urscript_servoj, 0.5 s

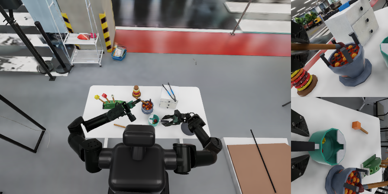R joints -22 -55 41 -81 -26 -6 59, 421 -199 53, 11 82 -57, 99 -14 0, 41. L joints -52 45 -75 -103 -59 6 -24, 575 13 168, 69 -56 -46, 2 64 -77, 14. Camera -169 -22 1339, 55 -1 -83, 1 -100 2
servoj([-0.3885, -0.9604, 0.7069, -1.4085, -0.4515, -0.1073, 1.0339]) # right
rq_move(145) # right
servoj([-0.9103, 0.7895, -1.3016, -1.7978, -1.0336, 0.1014, -0.4107]) # left
rq_move(218) # left

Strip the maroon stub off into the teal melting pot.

servoj([-0.3944, -0.9644, 0.7084, -1.4185, -0.4520, -0.0857, 1.0297]) # right
rq_move(255) # right
servoj([-0.9158, 0.7949, -1.2963, -1.8103, -1.0266, 0.0991, -0.4228]) # left
rq_move(255) # left
